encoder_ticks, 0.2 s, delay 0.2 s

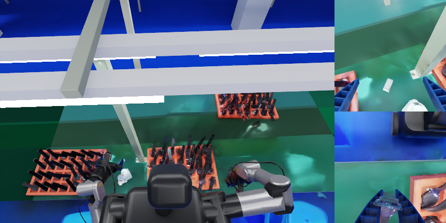R joints -25 -99 63 -108 86 -44 -78, 180 -431 77, -14 10 -99, -1 99 10, 19. L joints 16 15 36 -142 -125 -78 -62, 337 326 234, 78 -20 -59, -27 -96 -3, 102. Camera -85 -31 1409, 55 0 -84, -3 -100 -2
1766,917,2770,818,3021,1542,1164,19,2235,2224,2459,436,629,1166,1337,102

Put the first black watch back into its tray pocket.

1701,880,2726,564,3148,1463,1524,8,2235,2224,2459,436,629,1166,1337,102
